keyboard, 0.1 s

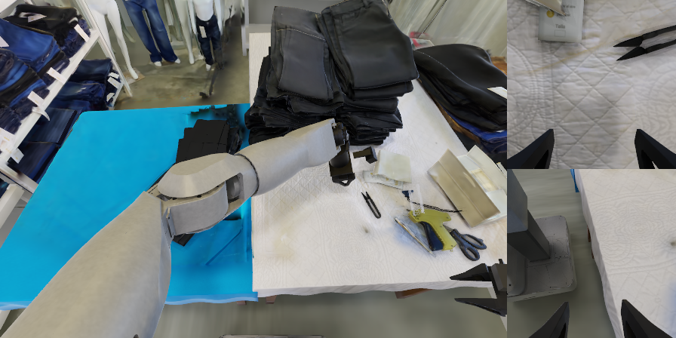R 448 619 97, -71 70 13, 18 0 98, 41. L 292 711 461, 40 91 -4, -7 -1 -100, 65. Base. Head 0 55. Camera 775, -1 82 57, 100 2 0

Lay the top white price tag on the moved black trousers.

B 1 -5 0.0
